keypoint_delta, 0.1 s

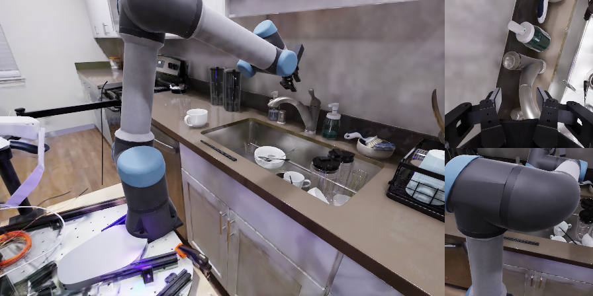R 323 173 973, 61 72 34, -39 65 -65, 48. Camera 426, 0 45 89, 100 0 0

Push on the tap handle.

R557509471499480518490487556
